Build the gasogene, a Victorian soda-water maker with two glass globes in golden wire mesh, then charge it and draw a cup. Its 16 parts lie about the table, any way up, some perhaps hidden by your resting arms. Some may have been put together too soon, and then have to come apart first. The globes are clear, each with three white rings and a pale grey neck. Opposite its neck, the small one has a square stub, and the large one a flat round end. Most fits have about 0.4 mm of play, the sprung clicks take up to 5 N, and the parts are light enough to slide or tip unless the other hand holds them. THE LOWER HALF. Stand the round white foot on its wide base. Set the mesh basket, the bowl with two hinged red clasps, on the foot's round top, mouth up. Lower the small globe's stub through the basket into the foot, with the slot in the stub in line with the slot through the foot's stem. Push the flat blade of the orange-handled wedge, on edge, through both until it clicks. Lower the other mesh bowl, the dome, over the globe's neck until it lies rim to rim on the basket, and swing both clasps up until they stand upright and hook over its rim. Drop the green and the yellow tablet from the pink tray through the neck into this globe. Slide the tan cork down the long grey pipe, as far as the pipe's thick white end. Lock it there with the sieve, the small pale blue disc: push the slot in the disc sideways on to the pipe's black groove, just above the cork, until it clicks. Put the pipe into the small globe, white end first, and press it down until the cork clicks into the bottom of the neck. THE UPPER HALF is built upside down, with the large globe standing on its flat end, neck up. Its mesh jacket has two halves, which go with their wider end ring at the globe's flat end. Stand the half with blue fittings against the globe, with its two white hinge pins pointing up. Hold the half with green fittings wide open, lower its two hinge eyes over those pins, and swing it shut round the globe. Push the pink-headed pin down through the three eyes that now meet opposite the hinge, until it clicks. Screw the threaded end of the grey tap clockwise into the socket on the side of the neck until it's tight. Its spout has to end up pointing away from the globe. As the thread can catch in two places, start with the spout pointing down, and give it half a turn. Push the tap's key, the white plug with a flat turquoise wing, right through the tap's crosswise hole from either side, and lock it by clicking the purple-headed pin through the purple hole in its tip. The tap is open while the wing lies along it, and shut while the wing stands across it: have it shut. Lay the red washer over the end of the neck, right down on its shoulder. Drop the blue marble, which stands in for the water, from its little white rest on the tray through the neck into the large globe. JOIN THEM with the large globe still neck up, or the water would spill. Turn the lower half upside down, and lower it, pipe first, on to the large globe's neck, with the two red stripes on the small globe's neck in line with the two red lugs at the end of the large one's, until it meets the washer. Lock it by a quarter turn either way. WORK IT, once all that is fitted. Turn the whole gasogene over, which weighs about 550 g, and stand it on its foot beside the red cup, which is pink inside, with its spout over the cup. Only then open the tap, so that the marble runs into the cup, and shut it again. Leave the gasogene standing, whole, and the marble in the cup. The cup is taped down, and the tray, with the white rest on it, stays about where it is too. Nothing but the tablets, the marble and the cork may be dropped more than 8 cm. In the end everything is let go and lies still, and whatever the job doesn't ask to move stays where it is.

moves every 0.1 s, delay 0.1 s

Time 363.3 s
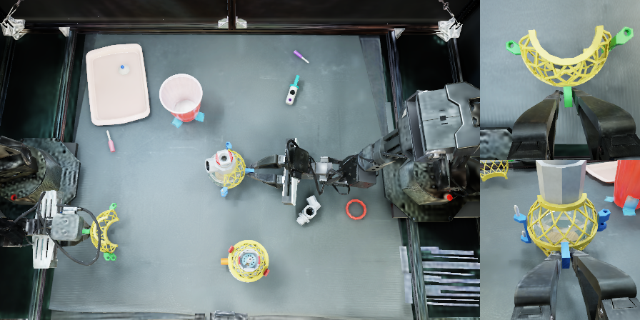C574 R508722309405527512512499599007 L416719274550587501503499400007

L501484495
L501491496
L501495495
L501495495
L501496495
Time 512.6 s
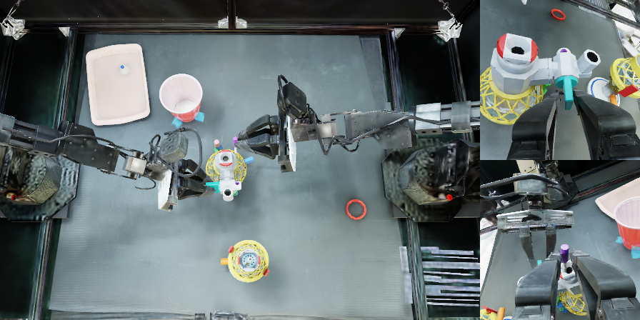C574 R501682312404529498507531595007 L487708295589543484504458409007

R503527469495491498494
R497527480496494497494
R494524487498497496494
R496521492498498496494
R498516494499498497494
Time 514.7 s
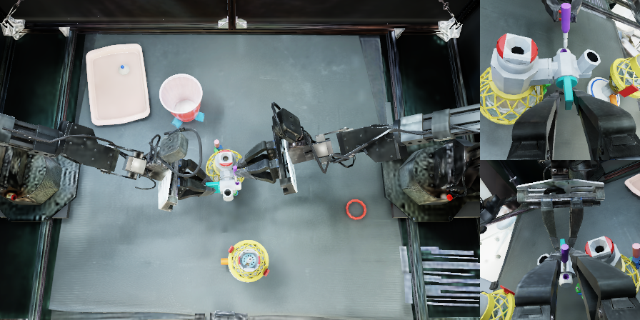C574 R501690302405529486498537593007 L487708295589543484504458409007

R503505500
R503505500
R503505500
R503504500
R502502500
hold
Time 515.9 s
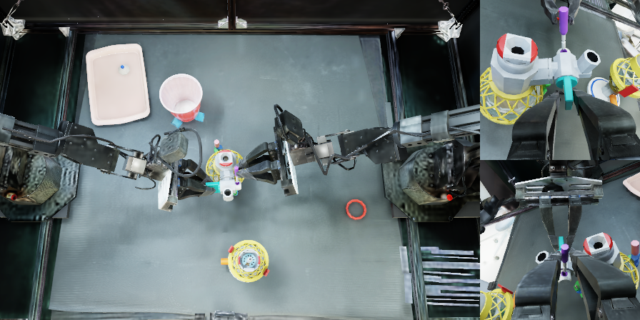C574 R501692302405527488499536593007 L487708295589543484504458409007

hold
hold
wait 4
R500501499
hold
R501501499
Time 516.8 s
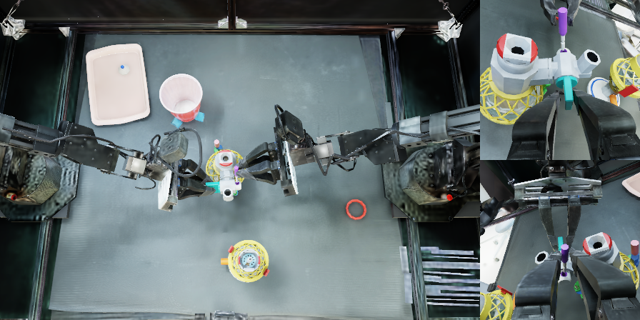C574 R501692302404527488499537593007 L487708295589543484504458409007

R500502498
R500504498
R500504498500499499494
R501504498
R501505498
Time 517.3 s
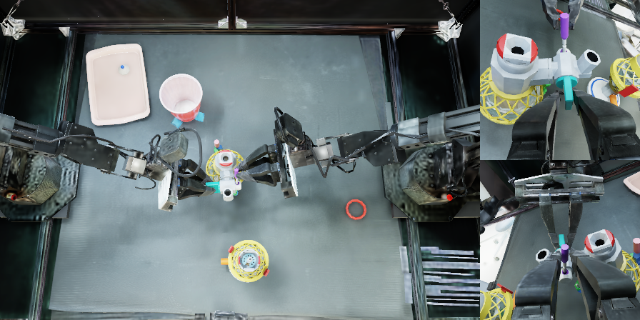C574 R501693301405528488498536593007 L487708295589543484504458409007

R500505499
R500504498
R500503499
hold
hold
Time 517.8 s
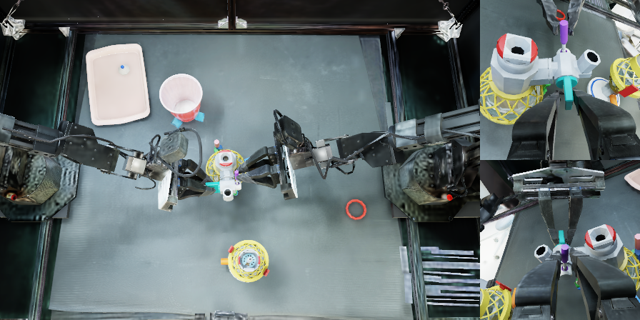C574 R501695300405528487498537593007 L487708295589543484504458409007

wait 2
R501501500
R501502498
R501503498
R501505497
R502505496
R502505494501498499494
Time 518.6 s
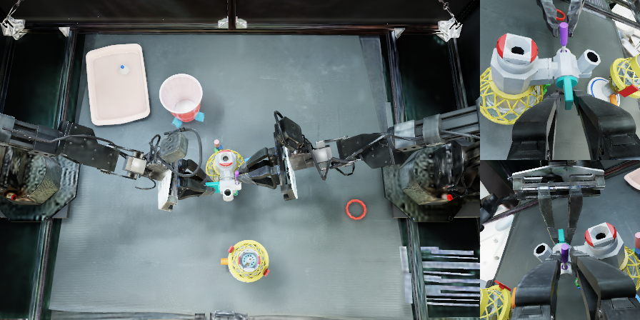C574 R502696300405528488499537593007 L487708295589543484504458409007

R503505493501498498494
R503506492501497498494
R504507492501497498494
R504509490501496497494
R504508490501496497494
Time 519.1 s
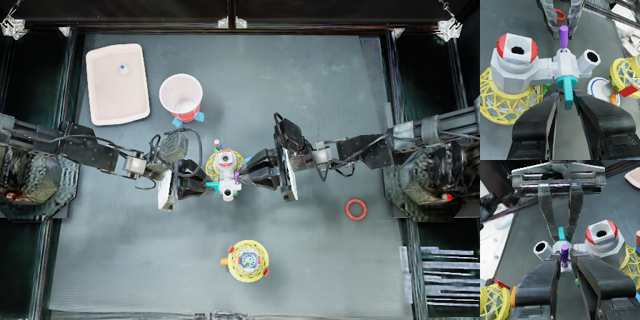C574 R502696299405528487498536593007 L487708295589543484504458409007

R504508491502497497494
R504507492501497497494
R504507492501497497494
R504506492501497498494
R503506492500498498494
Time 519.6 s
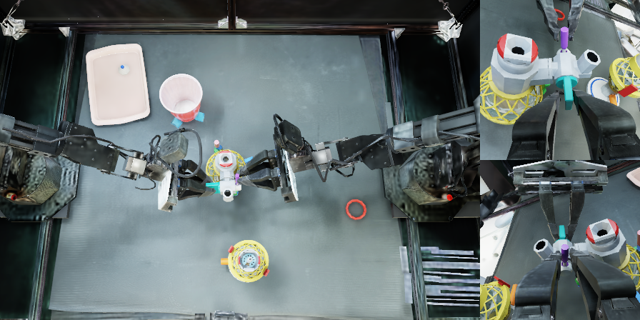C574 R502697299405528487497535594007 L487708294589543484504458409007

R503506492500498498494
R503506492500498498494
R503505493501498498494
R503505493500498498494
R503504493
R503504494
R503504494
R503504494
R503504494
R503504493
R503504494
R503504494
R503504494
R503504494
R503504494
R503505493501498498494
R503506493501497498494
R504507492502497497494
R504509491502497497494
R505510491502497497494
R505510491502496496494
R505510491502497496494
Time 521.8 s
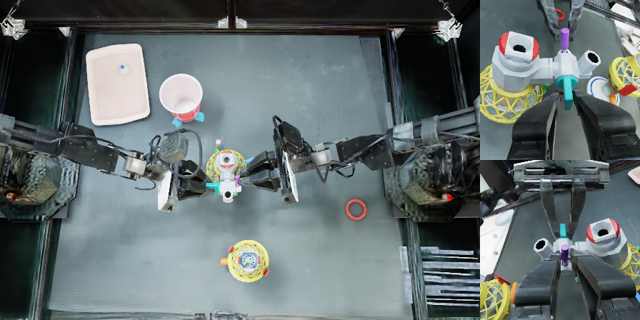C574 R502697298406529486497534594007 L487708294589543483503459409007

R504510492502497497494
R504508492501498497494
R504508493501498497494
R504508493501498498494
R503507494501498498494
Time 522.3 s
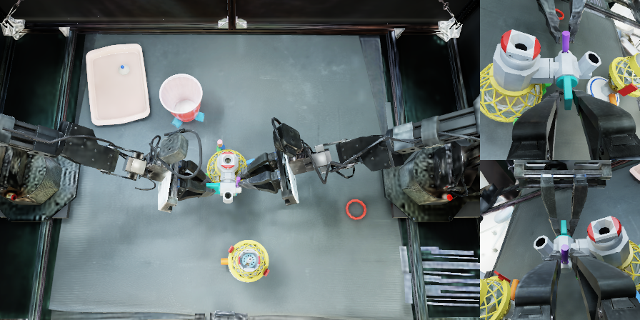C574 R502698298406531485497534594007 L487708294589543483503459409007

R504507494501498498494
R503506494501498498494
R503506494
R503506494501498498494
R503506494501498498494
R503506494501498498494
R503506494501498498494
R503505494
R503506494501498498494
R503506494
R503505494
R504506493501497498494
R504507493501497498494
R505510491502496497494
R506512490503496496494
R506512489503496495494
